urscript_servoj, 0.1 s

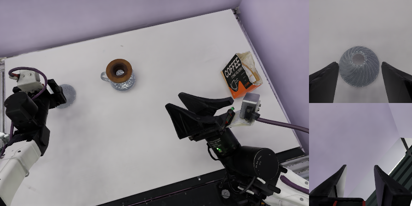R joints 46 52 31 40 23 29, 269 -94 355, 88 36 32, -48 67 56, 56. L joints -1 103 56 24 0 0, 502 296 121, 92 -1 -39, -2 -100 0, 66. Camera 138 -3 781, 31 -8 -95, -25 -97 0
servoj([0.8012, 0.9051, 0.5337, 0.7001, 0.3991, 0.5018]) # right
rq_move(94) # right
servoj([-0.0244, 1.7982, 0.9790, 0.4180, 0.0006, -0.0038]) # left
rq_move(65) # left

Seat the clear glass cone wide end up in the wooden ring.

rq_move(95) # right
servoj([-0.0234, 1.8162, 0.9815, 0.4149, -0.0001, -0.0014]) # left
rq_move(64) # left
